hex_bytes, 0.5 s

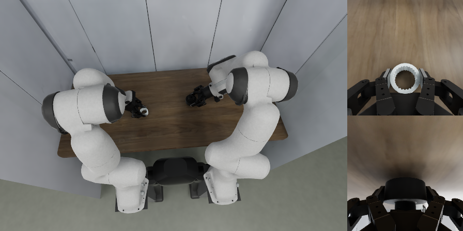R 102 1013 650, -77 64 -5, 6 0 -100, 67. L -203 1010 568, 63 77 6, 8 1 -100, 47. Camera 1039, -1 88 47, 100 2 0

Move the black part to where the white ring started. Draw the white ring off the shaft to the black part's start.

807802808800800800AE97F9805803800800800EA7
